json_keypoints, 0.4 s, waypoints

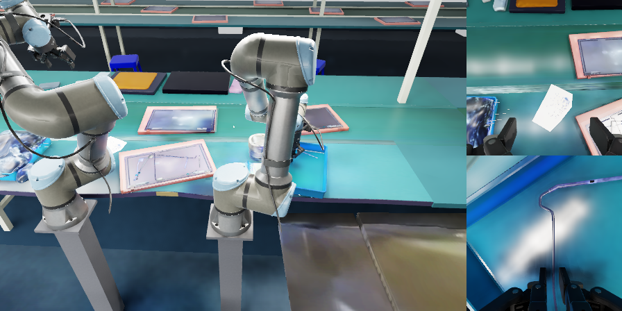R 379 -551 16, 1 0 -100, -68 -73 -1, 18. L 373 369 438, 49 0 -87, 0 -100 0, 87. Camera -780 -355 881, 80 4 -59, 5 -100 0
{"right": {"points": [378.7, -551.8, 135.9, 392.5, -537.3, 16.0, 366.4, -565.5, 15.8]}, "left": {"points": [313.9, 368.3, 542.4, 373.0, 315.0, 437.8, 372.9, 422.4, 438.2]}}

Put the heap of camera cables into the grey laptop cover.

{"right": {"points": [377.5, -551.2, 142.8, 391.0, -536.7, 22.9, 365.0, -564.8, 22.7]}}
